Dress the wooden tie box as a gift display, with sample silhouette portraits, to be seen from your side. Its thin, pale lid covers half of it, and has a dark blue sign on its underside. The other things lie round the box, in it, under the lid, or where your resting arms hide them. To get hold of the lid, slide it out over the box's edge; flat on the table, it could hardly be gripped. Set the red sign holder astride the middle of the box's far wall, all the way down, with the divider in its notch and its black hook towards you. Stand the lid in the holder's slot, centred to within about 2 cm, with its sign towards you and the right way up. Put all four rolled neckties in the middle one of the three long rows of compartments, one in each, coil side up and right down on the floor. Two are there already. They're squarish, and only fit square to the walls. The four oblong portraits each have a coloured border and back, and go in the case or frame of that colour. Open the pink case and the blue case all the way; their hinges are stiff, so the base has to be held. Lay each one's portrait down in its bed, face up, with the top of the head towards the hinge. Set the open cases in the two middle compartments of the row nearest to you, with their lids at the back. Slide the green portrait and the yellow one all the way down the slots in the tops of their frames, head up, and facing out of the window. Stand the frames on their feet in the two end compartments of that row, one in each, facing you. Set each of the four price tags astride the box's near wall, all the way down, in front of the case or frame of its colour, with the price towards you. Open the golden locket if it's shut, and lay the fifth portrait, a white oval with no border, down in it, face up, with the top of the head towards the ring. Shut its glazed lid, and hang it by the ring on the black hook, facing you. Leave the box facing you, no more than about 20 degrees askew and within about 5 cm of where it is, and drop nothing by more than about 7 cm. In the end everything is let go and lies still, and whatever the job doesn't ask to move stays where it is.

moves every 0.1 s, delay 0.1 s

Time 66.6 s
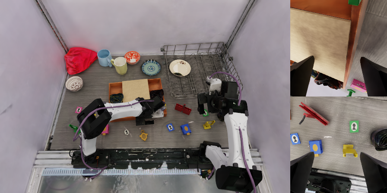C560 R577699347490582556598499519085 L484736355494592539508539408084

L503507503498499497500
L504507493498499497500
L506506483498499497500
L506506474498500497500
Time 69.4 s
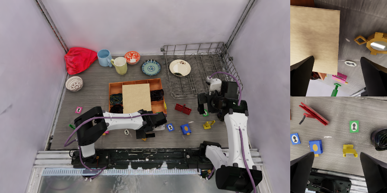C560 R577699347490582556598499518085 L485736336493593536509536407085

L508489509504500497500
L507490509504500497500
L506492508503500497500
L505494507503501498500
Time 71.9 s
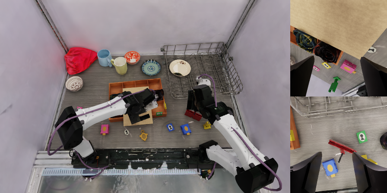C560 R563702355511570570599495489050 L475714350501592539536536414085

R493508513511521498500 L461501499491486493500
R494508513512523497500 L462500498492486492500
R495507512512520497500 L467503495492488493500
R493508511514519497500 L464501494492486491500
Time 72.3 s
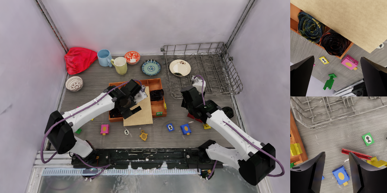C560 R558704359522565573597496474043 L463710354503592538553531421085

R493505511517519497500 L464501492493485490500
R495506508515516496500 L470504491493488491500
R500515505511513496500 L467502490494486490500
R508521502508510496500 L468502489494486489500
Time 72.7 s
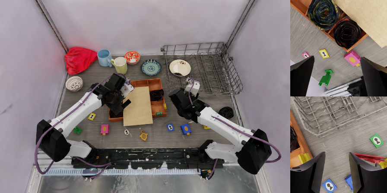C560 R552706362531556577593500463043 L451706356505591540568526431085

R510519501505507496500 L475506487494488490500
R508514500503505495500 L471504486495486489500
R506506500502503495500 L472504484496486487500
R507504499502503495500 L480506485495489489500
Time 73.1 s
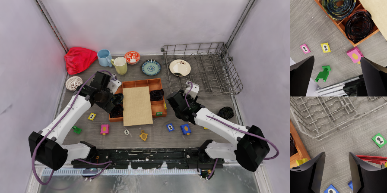C560 R552710363535552578591503458043 L441703356507590543580521444085

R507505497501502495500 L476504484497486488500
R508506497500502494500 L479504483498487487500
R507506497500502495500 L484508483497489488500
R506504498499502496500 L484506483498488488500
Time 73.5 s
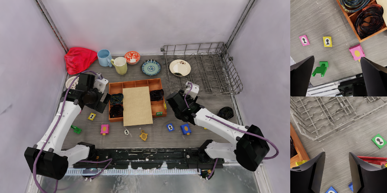C560 R553710363537551578590502457043 L430700353507587548590516459085

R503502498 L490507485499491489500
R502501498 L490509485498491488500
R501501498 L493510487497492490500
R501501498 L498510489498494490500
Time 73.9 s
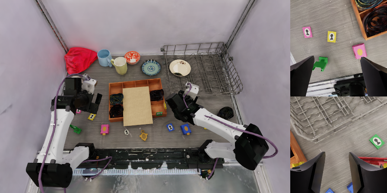C560 R554711363539549578589500455043 L423698350506584554595512472085

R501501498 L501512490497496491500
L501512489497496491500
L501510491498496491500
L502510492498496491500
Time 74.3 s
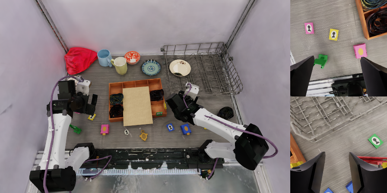C560 R554711362539550577589499455043 L420697348505582557597509479085

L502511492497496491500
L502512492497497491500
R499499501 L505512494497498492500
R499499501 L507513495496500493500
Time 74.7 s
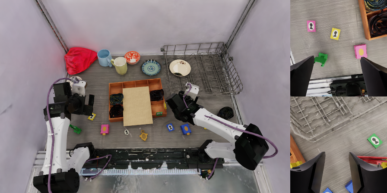C560 R555711362540550577589498455043 L417696346503580559599507485085

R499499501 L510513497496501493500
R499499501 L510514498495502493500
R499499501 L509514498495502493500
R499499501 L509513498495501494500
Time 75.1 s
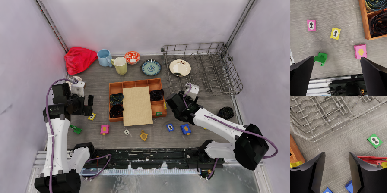C560 R555711362540550577589498455043 L417696346504580560599506485085

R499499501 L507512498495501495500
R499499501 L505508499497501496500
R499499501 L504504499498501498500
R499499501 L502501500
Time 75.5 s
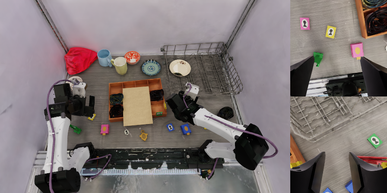C560 R555711362540550577589498455043 L419699345508582557599502484085

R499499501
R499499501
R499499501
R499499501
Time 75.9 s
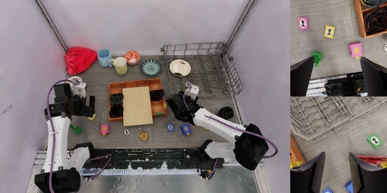C560 R555711362540550577589498455043 L419700345509582556599500484085

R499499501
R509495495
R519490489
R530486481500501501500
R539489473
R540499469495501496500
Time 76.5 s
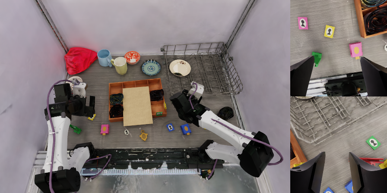C560 R558705361538548579589506454043 L419700345509582556599500484085

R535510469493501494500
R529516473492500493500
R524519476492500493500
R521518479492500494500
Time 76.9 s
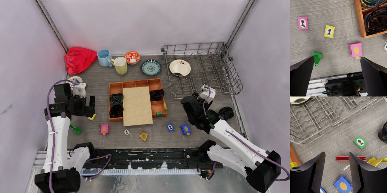C560 R567702354539547579588506453043 L419700345509582556599500484085

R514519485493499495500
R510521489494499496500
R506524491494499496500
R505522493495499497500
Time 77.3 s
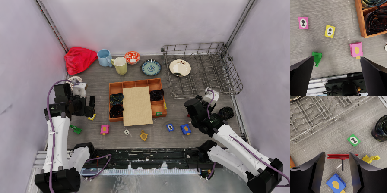C560 R571703351540548578588505452043 L419700345508582556599501484085

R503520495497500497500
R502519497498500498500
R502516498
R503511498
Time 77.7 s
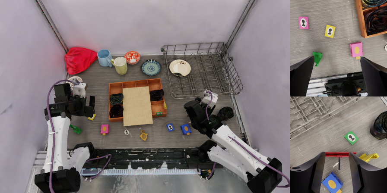C560 R572708350541549577588501452043 L419700345508582556599501485085

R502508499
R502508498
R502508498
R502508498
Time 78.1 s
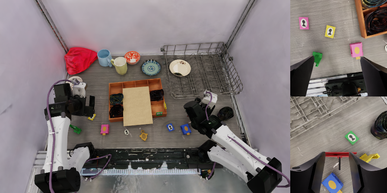C560 R572709350541549577588501452043 L419699345508582556599501485085

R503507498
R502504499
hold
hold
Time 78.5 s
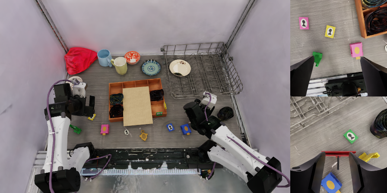C560 R572711349541550576588500452043 L419699345508582556599501485085

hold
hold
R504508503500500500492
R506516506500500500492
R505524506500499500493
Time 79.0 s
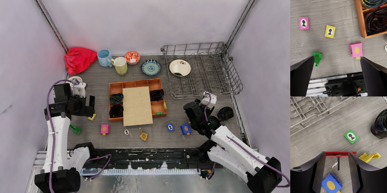C560 R573712349542550576588500452038 L419699345508582556599501485085

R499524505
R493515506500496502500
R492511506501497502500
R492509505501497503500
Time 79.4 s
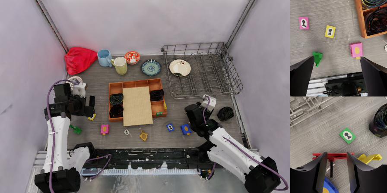C560 R575719349544550575587498450035 L419699345508582556599501485085

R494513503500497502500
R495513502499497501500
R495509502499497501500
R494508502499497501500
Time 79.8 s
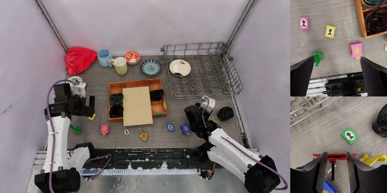C560 R575722350543549576587500451035 L419699345508582556599501485085

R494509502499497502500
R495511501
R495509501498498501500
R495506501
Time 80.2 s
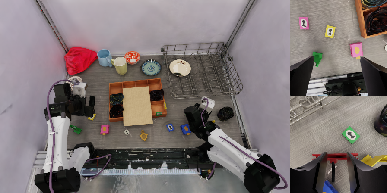C560 R575724351543549576587500451035 L419699345508582556599501485085

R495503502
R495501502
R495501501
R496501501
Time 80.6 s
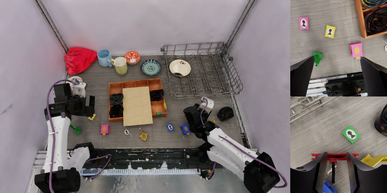C560 R575725351543549576587499451035 L419699345508582556599501485085

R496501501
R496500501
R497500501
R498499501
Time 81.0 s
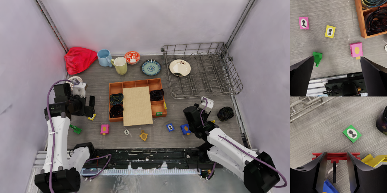C560 R574726351542550576588500452035 L419699345508582556599501485085

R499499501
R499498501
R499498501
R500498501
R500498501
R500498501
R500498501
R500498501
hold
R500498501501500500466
